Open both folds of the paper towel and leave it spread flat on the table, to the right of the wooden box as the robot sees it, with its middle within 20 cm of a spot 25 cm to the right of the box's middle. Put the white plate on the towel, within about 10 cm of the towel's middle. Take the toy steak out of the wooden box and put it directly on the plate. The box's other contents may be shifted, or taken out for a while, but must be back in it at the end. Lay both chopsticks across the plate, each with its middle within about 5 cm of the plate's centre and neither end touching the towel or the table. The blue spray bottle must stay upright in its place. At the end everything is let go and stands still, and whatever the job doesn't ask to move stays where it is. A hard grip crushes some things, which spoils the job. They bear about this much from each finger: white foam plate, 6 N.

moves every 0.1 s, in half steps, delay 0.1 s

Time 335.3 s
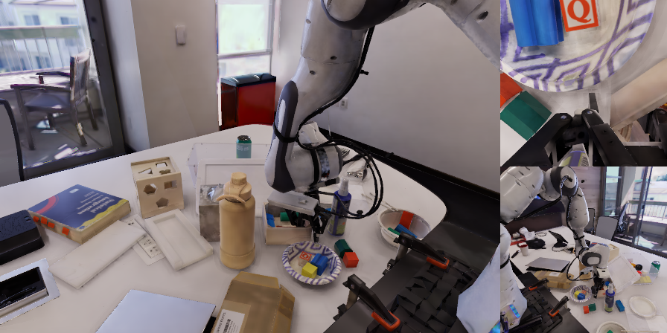C528 R546657431515598489423518562040e548493382

hold
hold
hold
hold
hold
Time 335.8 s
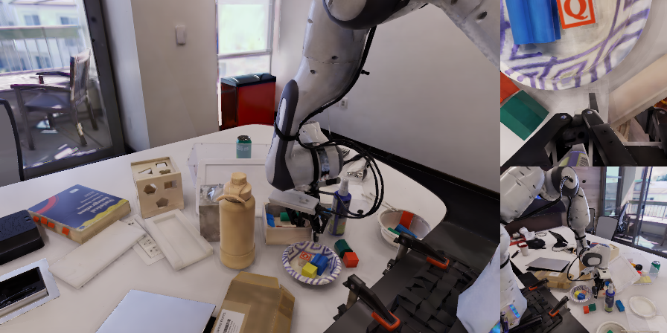C528 R546657431513598488424518562040e549494383

hold
hold
hold
R500500500500500500510
R500500502500500500510
R500500504500500500508
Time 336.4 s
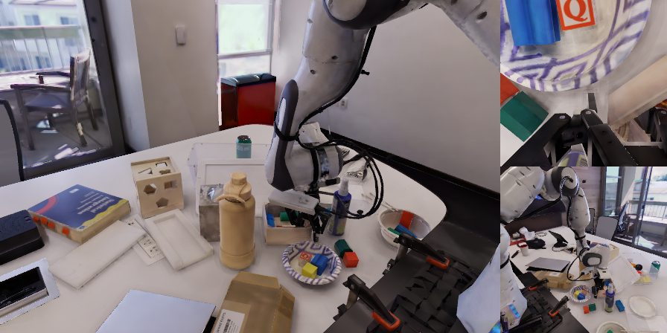C528 R545657431513598488423518562051e549494383

R500500508
R501500510
R503500514
R503500514
R505500516
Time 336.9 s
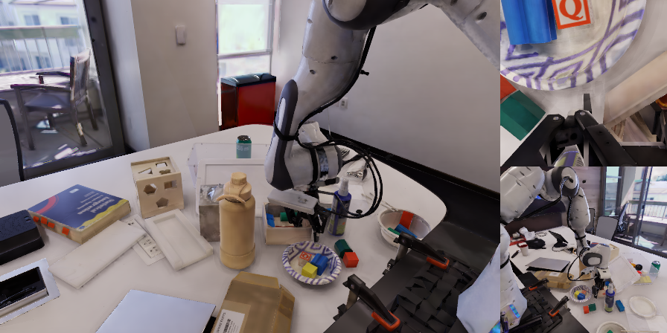C528 R545657432513599489423517562051e549494383

R505500512
R505500510
R504500506
R504500504
R504500504
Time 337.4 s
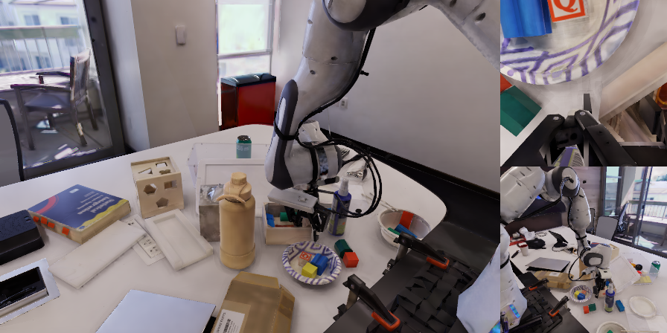C528 R545657434513599489424516562051e549494383

R504500502
R504500502
hold
hold
hold
hold
